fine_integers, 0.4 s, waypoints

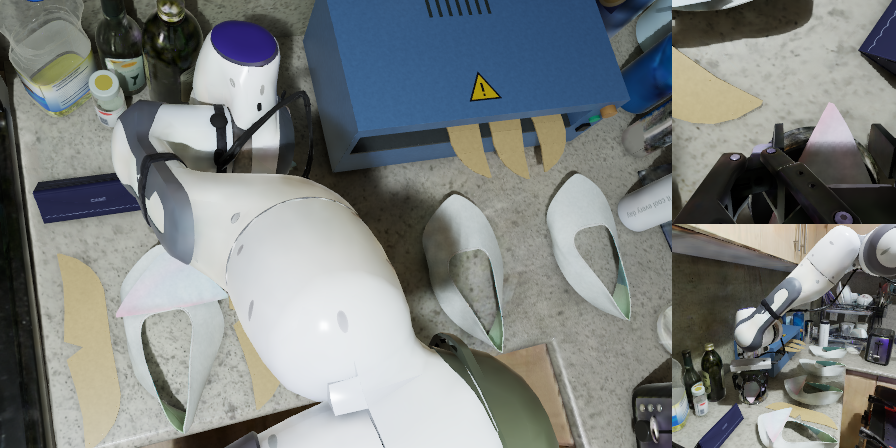R 617 182 52, -12 9 -99, 74 67 -2, 64. Camera 301 203 953, 27 -23 -94, -6 -97 22
61740,18151,5203,-12149,-27378,-572,6442

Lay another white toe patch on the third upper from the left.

62062,18507,3696,-12133,-27531,-893,6450
